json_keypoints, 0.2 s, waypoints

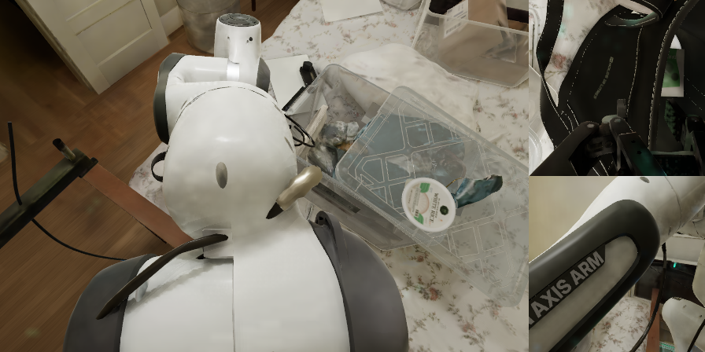R 354 332 287, -22 -4 -98, -73 67 13, 41. Camera 84 53 965, 35 24 -91, 57 -82 0
{"arm": {"points": [380.0, 336.5, 403.9, 376.5, 311.3, 282.7, 331.6, 352.2, 291.0]}}

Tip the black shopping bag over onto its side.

{"arm": {"points": [381.5, 339.2, 396.7, 376.9, 318.5, 274.8, 333.2, 359.5, 284.6]}}
